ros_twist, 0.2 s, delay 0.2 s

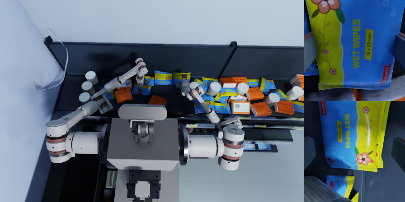R 552 -239 71, 76 0 -65, 64 -1 76, 78. L 501 58 22, 0 0 -100, -99 12 0, 73. Camera -198 -33 1171, 47 1 -88, 3 -100 0

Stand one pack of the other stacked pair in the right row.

right_twist: {linear: {x: 0.000, y: 0.000, z: 0.000}, angular: {x: 0.00, y: 0.00, z: 0.00}}
right_gripper: {position: 0.078}
left_twist: {linear: {x: -0.004, y: 0.001, z: 0.037}, angular: {x: 0.00, y: 0.00, z: 0.00}}
left_gripper: {position: 0.064}
